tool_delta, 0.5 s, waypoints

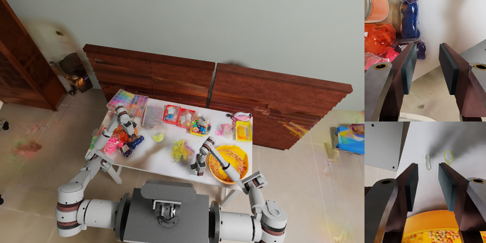R 135 1280 444, 0 100 0, -17 0 98, 24. L -286 1135 606, 1 100 0, 70 0 -72, 27. Camera 1333, 2 84 54, 100 -3 0

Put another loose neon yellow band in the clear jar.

R502502539499500494501 L500500500500500500501
